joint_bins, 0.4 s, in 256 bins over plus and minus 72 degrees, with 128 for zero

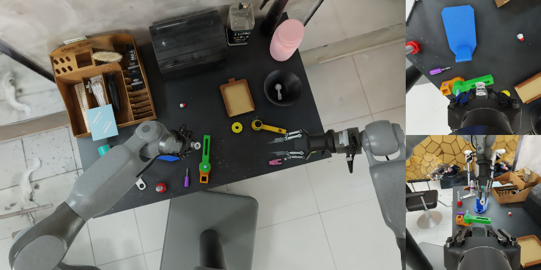R joints 54 44 -92 68 78 2 -83, 521 -95 233, -18 82 -54, 97 22 2, 30. L joints 109 48 -72 -93 125 -14 -59, 503 147 132, 7 -34 -94, 98 -15 12, 24. Camera 421 114 1150, 12 1 -99, 14 -99 1

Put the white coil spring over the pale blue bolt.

128 128 128 128 128 128 128 86 136 99 125 115 108 140 138 30
